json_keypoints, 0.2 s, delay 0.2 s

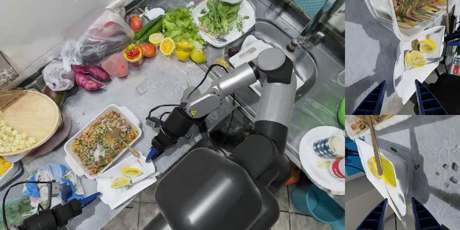R 239 -2 63, -4 81 -59, -12 -59 -80, 33. L 277 240 62, -15 -78 -61, -12 -60 79, 43. Camera 123 -4 959, 20 -19 -96, -69 -73 0
{"right": {"points": [243.2, -99.4, 133.2, 241.8, 13.3, 84.0, 235.3, -18.1, 41.2]}, "left": {"points": [294.9, 333.1, 135.3, 273.3, 220.8, 87.3, 280.5, 258.3, 37.4]}}

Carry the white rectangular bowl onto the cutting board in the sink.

{"right": {"points": [241.3, -77.5, 114.8, 239.5, 35.2, 65.8, 232.9, 3.9, 23.1]}, "left": {"points": [290.9, 311.5, 115.9, 268.6, 199.5, 67.8, 275.9, 236.3, 18.5]}}
